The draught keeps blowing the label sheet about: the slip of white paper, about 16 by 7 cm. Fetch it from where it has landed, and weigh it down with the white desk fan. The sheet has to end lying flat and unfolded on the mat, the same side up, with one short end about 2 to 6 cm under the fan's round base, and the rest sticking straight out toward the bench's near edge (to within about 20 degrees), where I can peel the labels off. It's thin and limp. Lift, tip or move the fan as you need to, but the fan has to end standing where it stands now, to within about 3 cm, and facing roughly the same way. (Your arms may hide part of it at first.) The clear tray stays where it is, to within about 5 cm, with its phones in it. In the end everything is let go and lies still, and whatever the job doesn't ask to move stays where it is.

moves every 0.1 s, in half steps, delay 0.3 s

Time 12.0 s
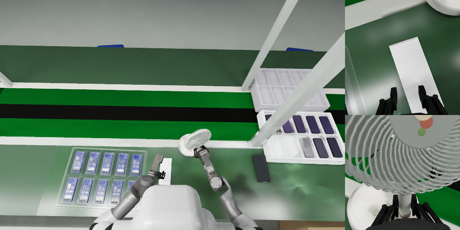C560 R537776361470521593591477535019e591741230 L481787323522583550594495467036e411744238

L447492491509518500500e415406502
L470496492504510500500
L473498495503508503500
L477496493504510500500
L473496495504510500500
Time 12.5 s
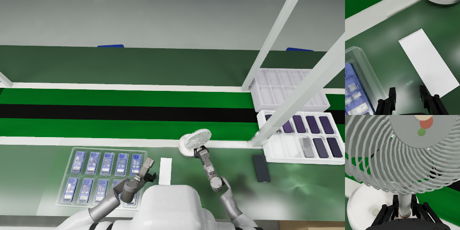C560 R537776361470521593591477535019e591741230 L471785321531579552588498452040e387724239

L480498494503508501500
L480498496503506501500
L485496496503506501500
L483498497503506501500
L485498496503506501500
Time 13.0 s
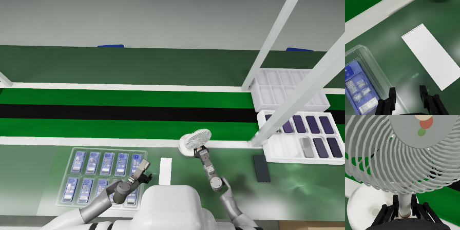C560 R537776361470521593591477535019e591741230 L466784319536578552583499445040e380713240

L488500497
L493500499
hold
hold
hold
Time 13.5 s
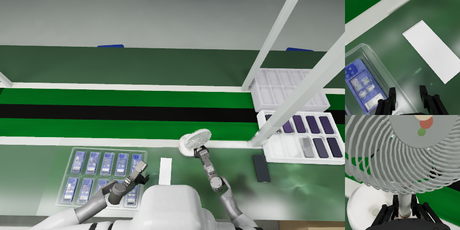C560 R537776361470521593591477535019e591741230 L463783318537577552581500441040e377706240

hold
R475500494
R452500487
R430502482
R427502481
R434500482
R433498483
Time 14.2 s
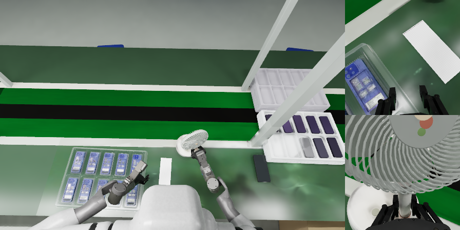C560 R531776360470521593591476534019e589742229 L462783318537577552581501441040e377705240

R430500482
R425500480
R430502482
R438502485
R448504487
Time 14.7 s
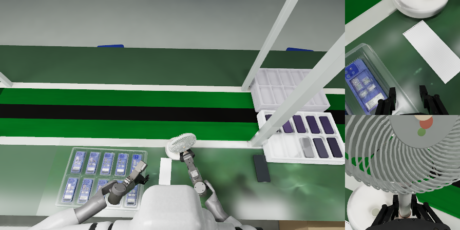C560 R514776355470521593591476534019e580745229 L462783318537577552581501441040e377705240

R465504492
R473508495
R478512495
R478514495
R484508499
